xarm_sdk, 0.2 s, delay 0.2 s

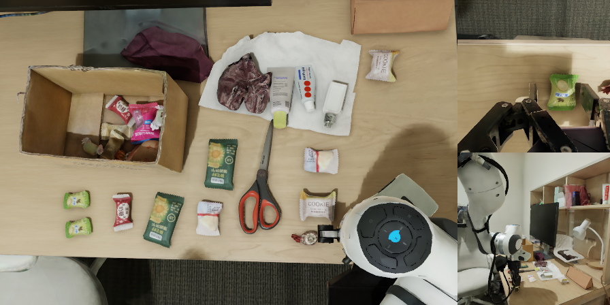R 461 38 21, 1 -2 -100, 16 99 -1, 51. Camera 469 132 868, 19 12 -97, -14 -98 -15
arm.set_servo_cartesian([461.0, 37.9, 21.3, -179.2, 0.6, 170.9])
arm.set_gripper_position(490)

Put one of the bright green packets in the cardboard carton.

arm.set_servo_cartesian([460.4, 42.4, 15.7, -180.2, 0.4, 171.2])
arm.set_gripper_position(495)
